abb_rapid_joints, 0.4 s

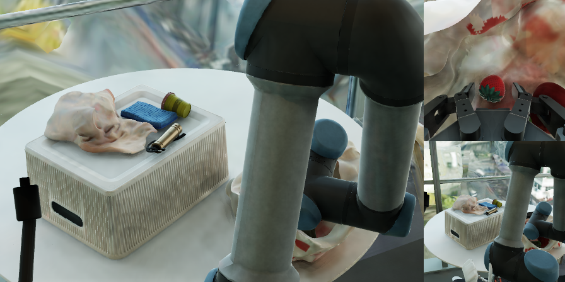R joints -214 -69 140 -181 -68 -46, 503 -65 44, 48 13 -87, 27 -96 0, 59. Camera -566 323 939, 82 -19 -55, -23 -97 0
MoveAbsJ [-214.1,-69.4,140.1,-181.2,-67.8,-45.8], vmax, fine, tool0;
g_MoveTo 58.9;

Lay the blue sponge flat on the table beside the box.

MoveAbsJ [-221.0,-95.0,142.3,-154.8,-65.5,-52.9], vmax, fine, tool0;
g_MoveTo 59.1;
